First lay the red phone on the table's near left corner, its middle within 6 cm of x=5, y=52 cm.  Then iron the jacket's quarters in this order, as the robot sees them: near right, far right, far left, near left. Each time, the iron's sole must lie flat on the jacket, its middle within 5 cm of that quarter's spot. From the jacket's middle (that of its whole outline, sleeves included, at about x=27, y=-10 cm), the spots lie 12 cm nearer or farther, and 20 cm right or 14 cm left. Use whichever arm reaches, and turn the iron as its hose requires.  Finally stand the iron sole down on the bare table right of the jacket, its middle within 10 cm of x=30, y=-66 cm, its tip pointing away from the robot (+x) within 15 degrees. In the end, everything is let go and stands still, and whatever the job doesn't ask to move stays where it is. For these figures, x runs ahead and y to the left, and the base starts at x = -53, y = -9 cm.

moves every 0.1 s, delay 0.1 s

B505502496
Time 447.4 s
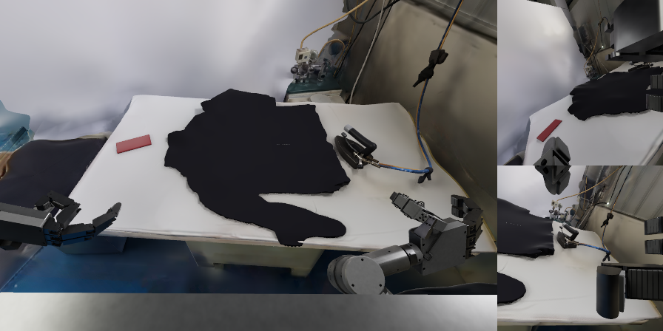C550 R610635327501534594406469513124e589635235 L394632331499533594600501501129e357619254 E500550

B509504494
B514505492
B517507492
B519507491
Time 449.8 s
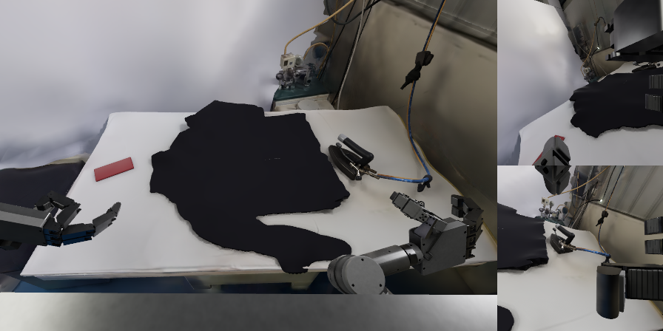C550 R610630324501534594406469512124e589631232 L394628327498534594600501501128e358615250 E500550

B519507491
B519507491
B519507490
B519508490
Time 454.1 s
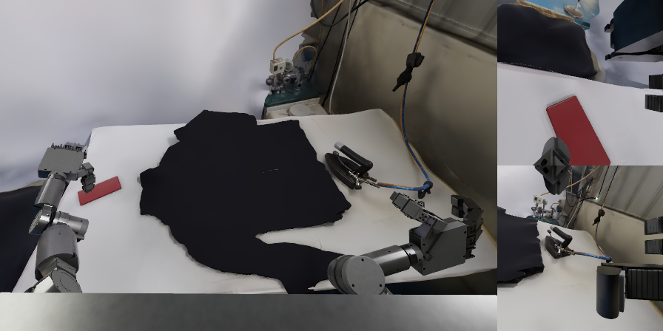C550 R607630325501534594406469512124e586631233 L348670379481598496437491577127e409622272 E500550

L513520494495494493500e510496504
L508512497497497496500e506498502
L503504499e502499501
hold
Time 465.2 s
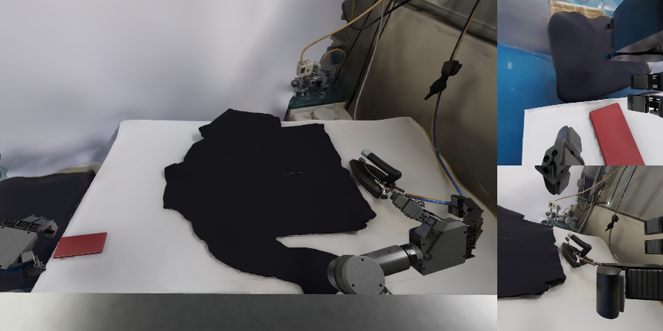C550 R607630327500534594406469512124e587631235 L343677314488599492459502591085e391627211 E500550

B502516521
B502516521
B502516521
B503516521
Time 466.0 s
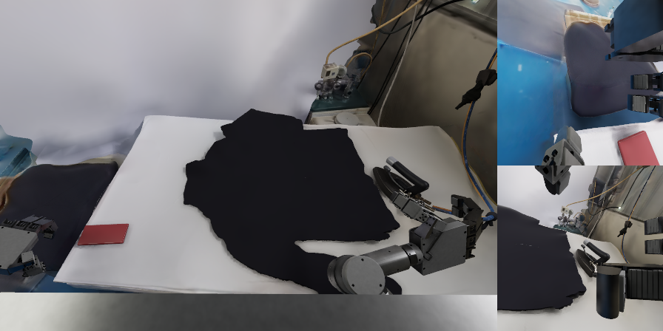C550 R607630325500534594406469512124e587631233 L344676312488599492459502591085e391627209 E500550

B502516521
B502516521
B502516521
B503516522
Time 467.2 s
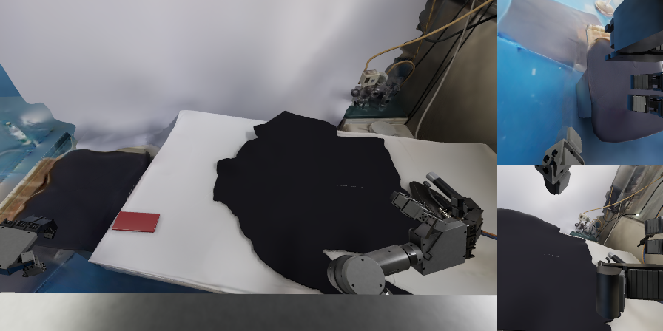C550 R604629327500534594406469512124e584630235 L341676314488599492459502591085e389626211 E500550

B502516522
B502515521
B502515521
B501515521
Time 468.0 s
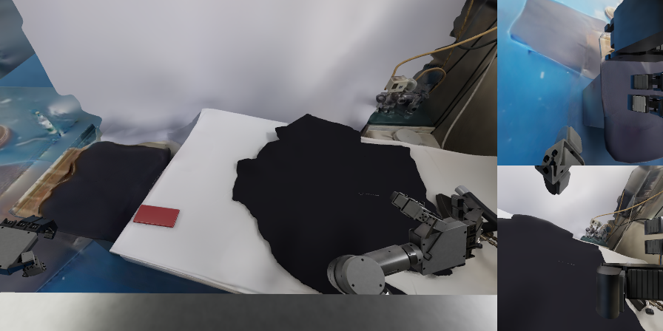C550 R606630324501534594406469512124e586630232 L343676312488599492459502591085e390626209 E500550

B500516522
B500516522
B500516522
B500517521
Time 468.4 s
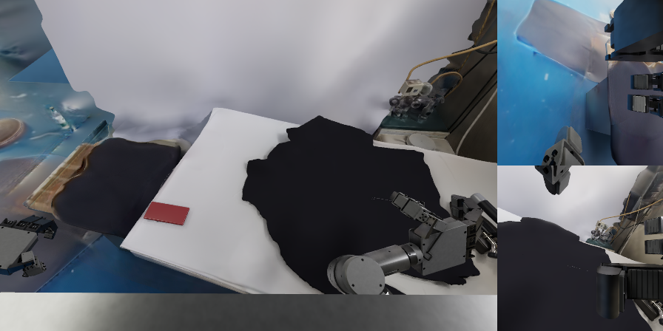C550 R610629324502534594406469513124e588630232 L346676314488599493460502592085e392626210 E500550

B500517521
B500517521
B500513516
B500508510
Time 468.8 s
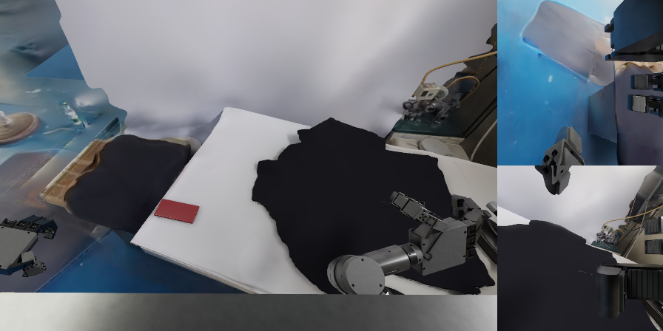C550 R609628326500534594405469511124e589628234 L345674312488599492458502591085e393624210 E500550

B500505505
hold
hold
hold
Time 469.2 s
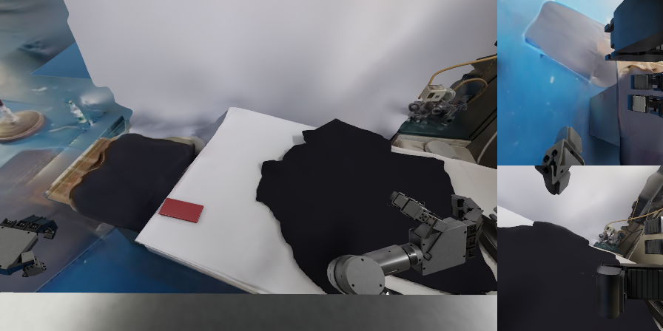C550 R608632326501534594406469513124e587632234 L345678315488599493459502591085e391628212 E500550

hold
R502503502498500499500e502500501
R507510508494499497500e507501505
R515518515489499494500e514502511
R526526520483499491500e520502516
R538532523479500490500e525501520
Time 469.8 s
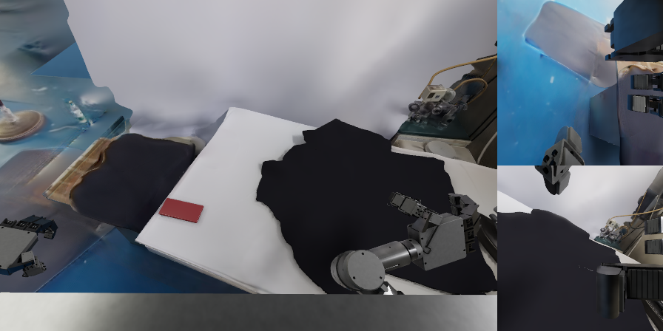C550 R613637330503546589404477515124e591633238 L345678315488599493459502591085e391628212 E500550

R552535524475502490500e530499524
R567535521473505490500e533496528
R580532516472508491500e536493530
R590526509471511494500e537489531
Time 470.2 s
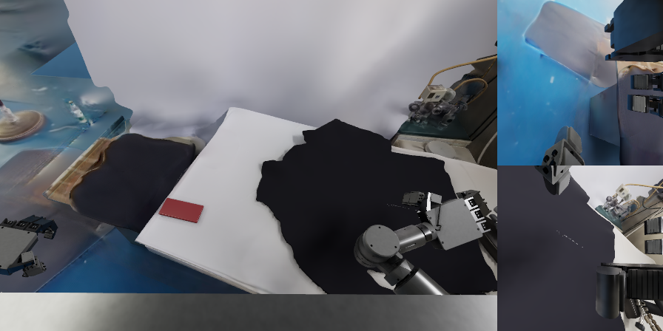C550 R637653338515575564403499524124e604631248 L345678315488599493459502591085e391628212 E500550

R596519500473514498500e538485531
R597511491476516502500e537482530
R592505483479517506500e536479527
R582500479483517510500e533477525
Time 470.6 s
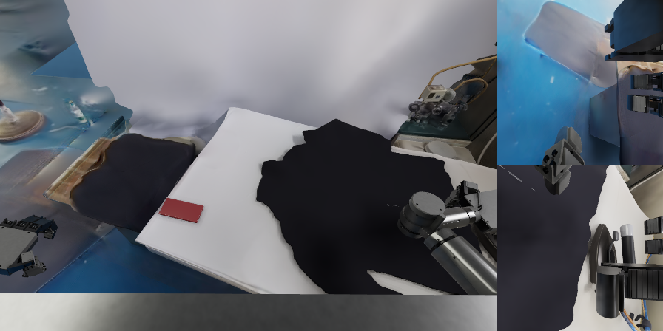C550 R677660336525593525410513541124e619625260 L345678315488599493459502591085e391628212 E500550

R570497477487516512500e530477522
R556496477491514513500e526478518
R544495480494511513500e522480513
R532496485497509512500e518483510
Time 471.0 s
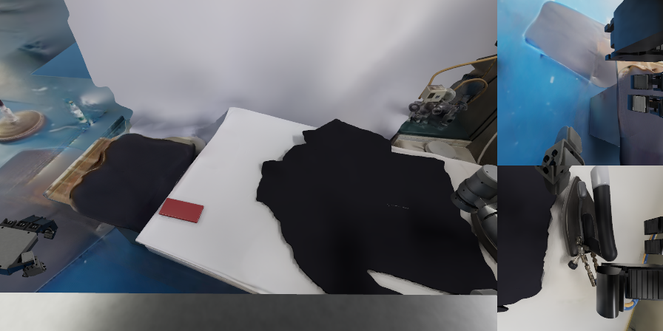C550 R704660326511599503419508558124e631616268 L345678315488599493460502591085e391628212 E500550

R521497489499506509500e513487507
R511498494500503505500e508493503
R504499498e503497501
hold
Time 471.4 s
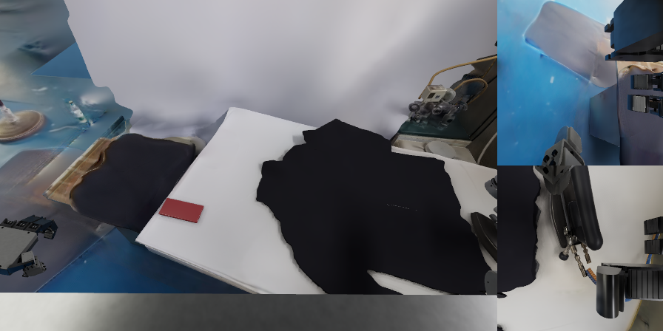C550 R712658322501600500423500564124e637611270 L345678315488599493459502591085e391628212 E500550

hold
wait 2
R501502501500492500488
R501504501500484500488
R500506499500481500505
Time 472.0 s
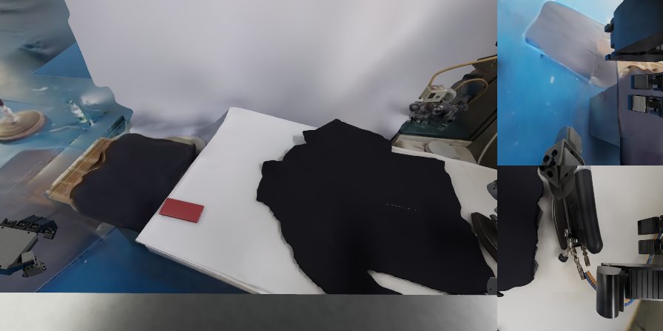C550 R712659323500600501418500557108e638613266 L345678315488599493459502591085e391628212 E500550

R500505500500481500500
R501505500500481500500
R501505500500481500500
R501505500500481500500
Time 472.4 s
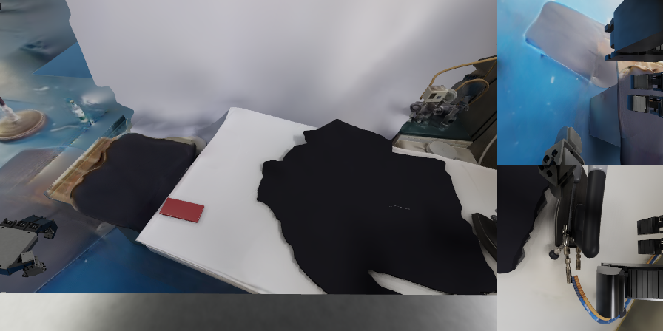C550 R712661323500600501405499532108e643616249 L345678315488599493460502591085e391628212 E500550

R501505500499481500500
R501505500499481500500
R500505500500481500500
R500505500500481500500
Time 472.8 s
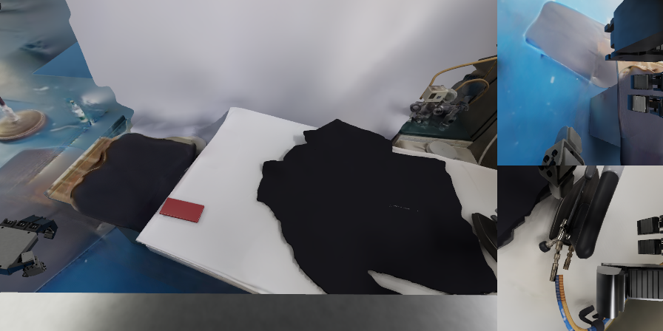C550 R713663323499600500400499504109e648613234 L345678315488599493460502591085e391628212 E500550

R501505500499481500500
R501505500499480500500
R501505500500480499500
R501509499500489499460
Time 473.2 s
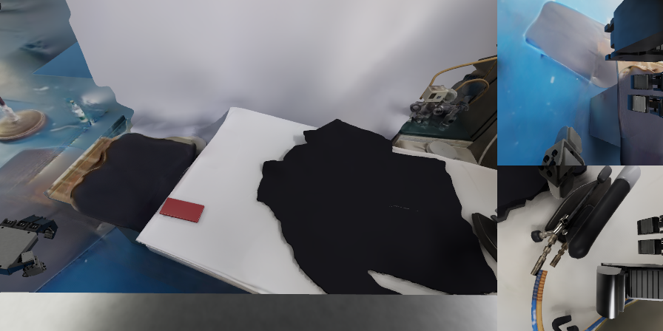C550 R713665324499600501403499476109e653607225 L345678315488599493460502591085e391628212 E500550

R500514498499497500460
R500515499500500500515
R500514500
R500514500
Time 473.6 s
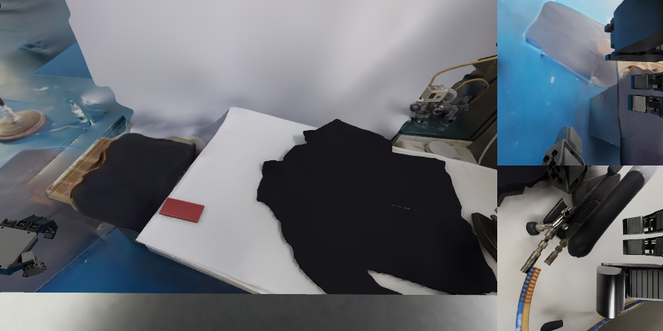C550 R713670323500600500405500470067e650610224 L345678315488599493460502591085e391628212 E500550

R500514501
R500514501
R500514500
R499508500
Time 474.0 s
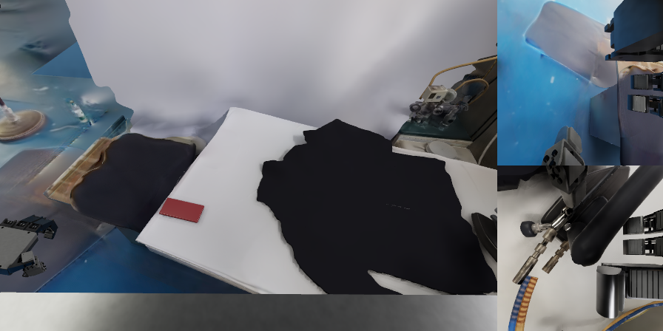C550 R713676323500600500405500470067e646614227 L345678315488599493460502591085e391628212 E500550

R500502500500500500460
R500500500500500500460
R500500500500500500485
R500500500500500500473
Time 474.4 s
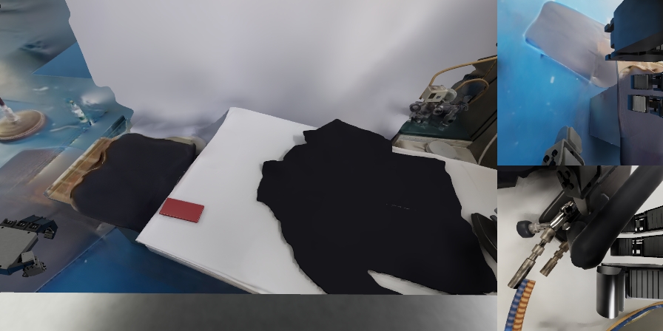C550 R713677323500600500405500470024e644615228 L345678315488599493460502591085e391628212 E500550

R500500500500500500487
R500500500500500500487
R500500500500500500487
R500494500
R500488500
R500486501
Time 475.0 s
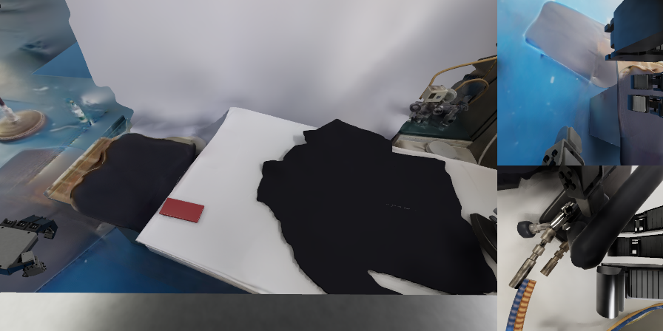C550 R712677323499600500405499470021e645614227 L345678315488599493460502591085e391628212 E500550

R501485501
R500485500
R500485500
R500485500
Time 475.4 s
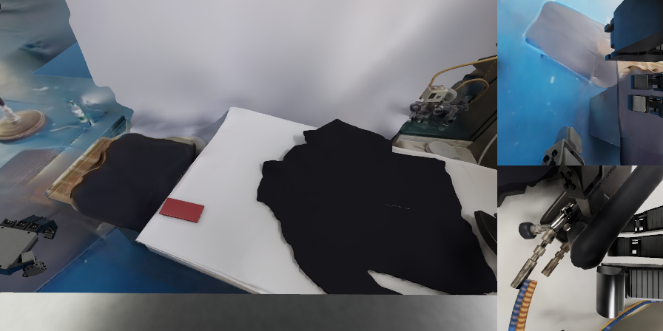C550 R712671323499600499405499470021e650610224 L345678315488599493460502591085e391628212 E500550

R500485501
R501491501
R501497500
hold
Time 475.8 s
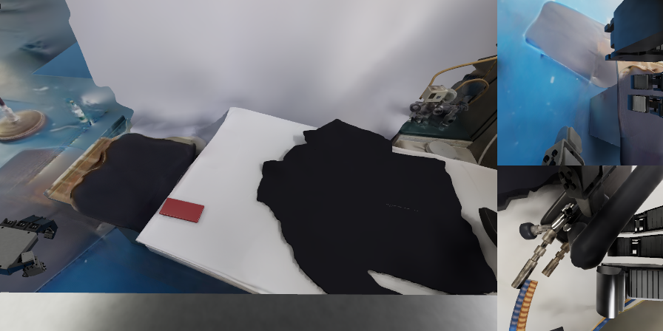C550 R712667323499600499405499470021e653606222 L345678315488599493460502591085e391628212 E500550

hold
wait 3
R494500502499498499490e502498498
R476501504498491497490e504494492
R451502506497482495490e505491484
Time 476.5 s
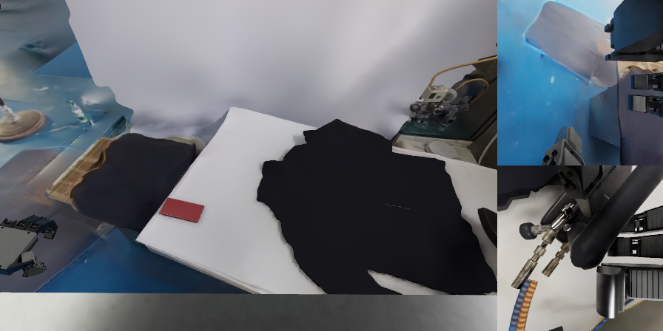C550 R710666323500600499406500467021e654605221 L345678315488599493460502591085e391628212 E500550

R427504504497476494490e506487479
R408505500498473497490e507484478
R399504492499472501490e507482478
R402500486500475504490e506483481
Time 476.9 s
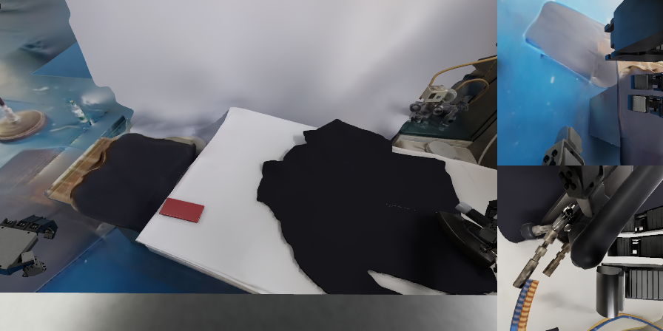C550 R682668325506600497420503440020e656601214 L345678315488599493460502591085e391628212 E500550

R420497484500481505490e505486486
R451497488501489504490e503491492
R482499495501496501490e501497497
R498500498
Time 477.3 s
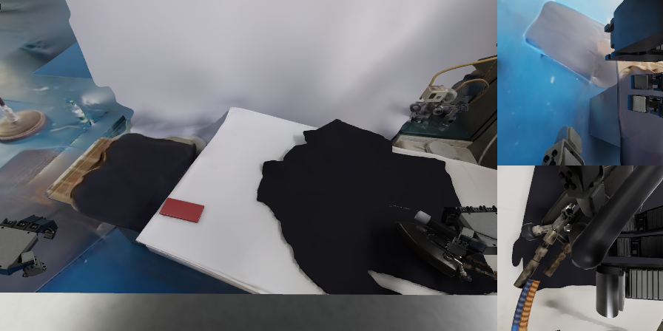C550 R649667320498600499440498420020e658595208 L345678315488599493460502591085e391628212 E500550

hold
hold
hold
hold
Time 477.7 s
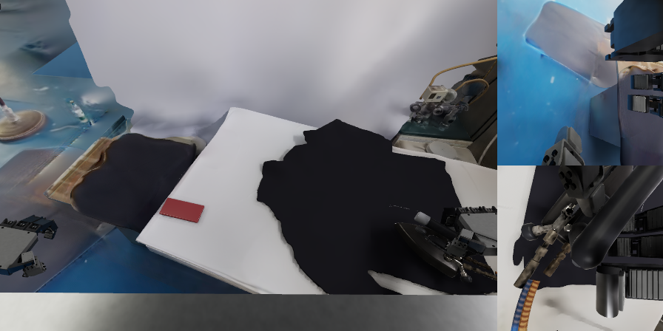C550 R649667319499600499440499420020e658595208 L345678315488599493460502591085e391628212 E500550

hold
hold
R500506501
R499512500
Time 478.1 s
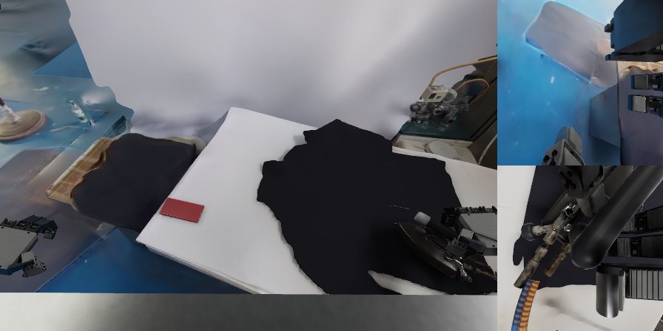C550 R649667320499600499440499420020e657595208 L345678315488599493460502591085e391628212 E500550

R499514500
R499514500
R500514500
R500514500
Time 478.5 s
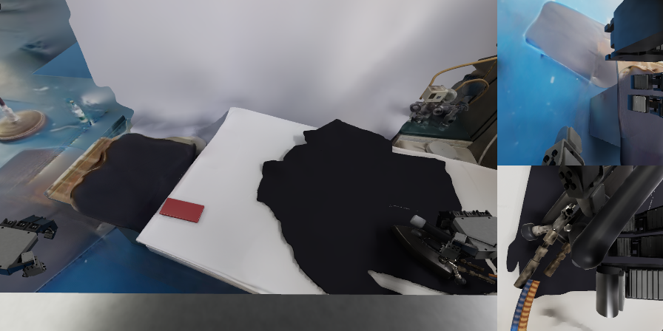C550 R648673319499600499440499420020e655599209 L345678315488599493460502591085e391628212 E500550

R502507506
R504502512
R505502513
R504501513
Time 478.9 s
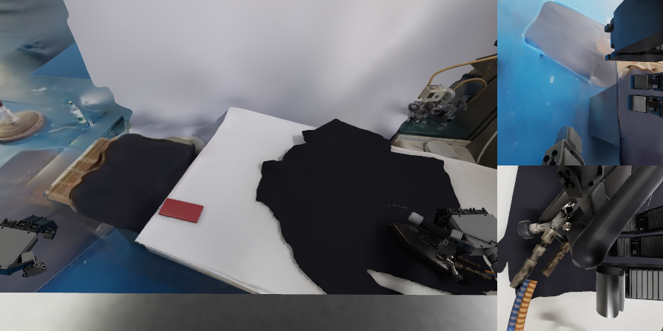C550 R650674323500600501440500420021e655602212 L345678315488599493460502591085e391628212 E500550

R504501513
R504502513
R505501513
R505501513
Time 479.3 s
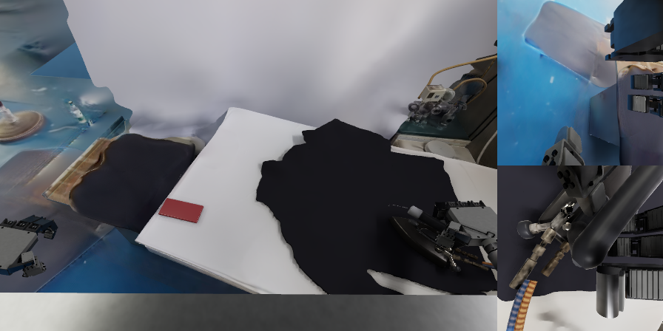C550 R652674329499600501440500420021e656603217 L345678315488599493460502591085e391628212 E500550

R504501513
R504501513
R504501513
R504501513
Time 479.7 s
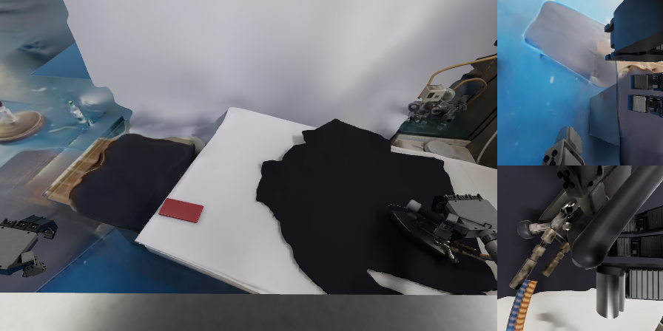C550 R653674335499600501440500420021e657603222 L345678315488599493460502591085e391628212 E500550

R504501513
R505501513
R505501513
R504502513
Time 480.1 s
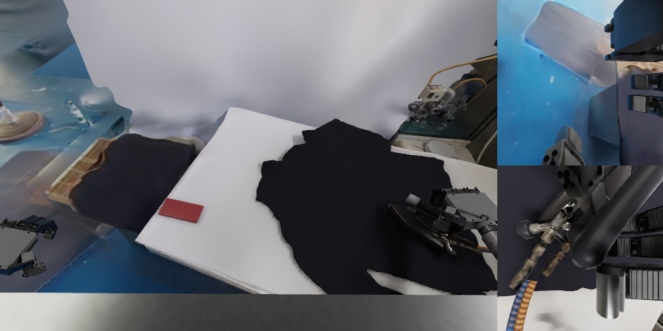C550 R655674341499600501440500420021e658604227 L345678315488599493460502591085e391628212 E500550

R504502513
R505501513499501500490
R505501512
R504501513
